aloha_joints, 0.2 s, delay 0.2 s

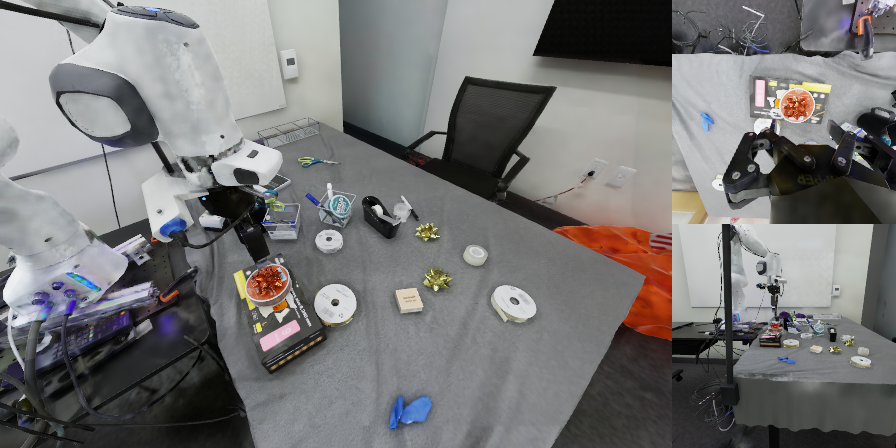R joints -9 -3 -33 -145 -3 143 -41, 338 -306 198, -2 -1 -100, 0 100 -1, 88. Camera 307 -655 536, 40 62 -67, 81 -58 -6
[-0.162, -0.044, -0.574, -2.524, -0.054, 2.488, -0.713, 1.00]

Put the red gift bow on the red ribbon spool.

[-0.162, -0.067, -0.574, -2.541, -0.057, 2.492, -0.711, 1.00]
